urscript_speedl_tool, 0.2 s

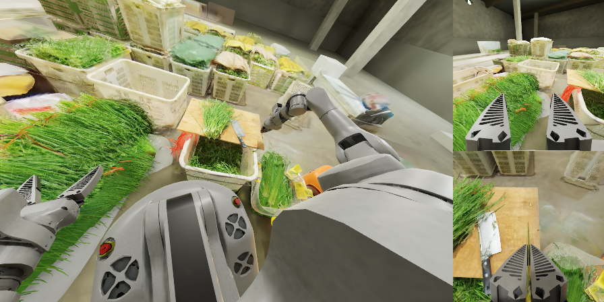R 375 531 650, 2 90 43, 100 0 -4, 4. L -362 414 173, -37 36 86, 92 2 39, 119. Base. Head -25 54. Camera 960, 17 76 62, 98 -22 0

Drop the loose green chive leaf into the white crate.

speedl(in_tool([-0.020, -0.124, -0.083, 0.29, 0.30, -0.29]), a=5) # right
rq_move(255) # right
speedl(in_tool([0.000, 0.000, 0.000, 0.00, 0.00, 0.00]), a=5) # left
rq_move(2) # left
set_base([0.000, 0.000, 0.00])
set_head([0.00, 0.00])
